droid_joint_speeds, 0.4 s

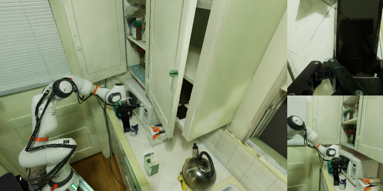R joints 56 44 -52 -109 31 130 -61, 595 59 25, -7 -18 -98, -77 63 -6, 54. Camera -77 -654 1006, 64 49 -59, 61 -79 1

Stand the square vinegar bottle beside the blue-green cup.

[0.07, -0.22, -0.09, -0.15, 0.07, 0.09, 0.06, 0.84]
